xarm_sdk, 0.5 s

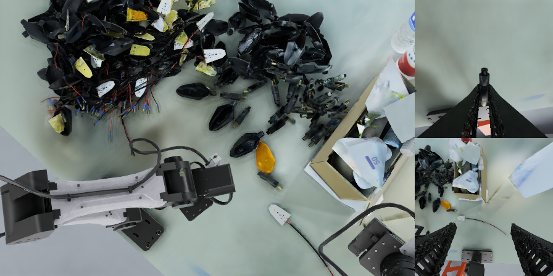R 274 -236 307, 46 3 -89, 2 -100 -2, 94. L 128 99 59, 4 -5 -100, -21 -98 4, 15. Camera 77 6 1052, 18 15 -97, 65 -76 0
right.set_servo_cartesian([274.2, -235.7, 306.5, -178.7, -27.6, 0.7])
right.set_gripper_position(850)
left.set_servo_cartesian([128.4, 98.9, 58.6, 177.5, -2.6, -11.7])
left.set_gripper_position(140)

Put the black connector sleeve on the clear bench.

right.set_servo_cartesian([274.1, -235.6, 306.6, -178.7, -27.6, 0.7])
left.set_servo_cartesian([123.7, 108.2, 36.5, 179.6, -3.9, 0.1])
left.set_gripper_position(0)
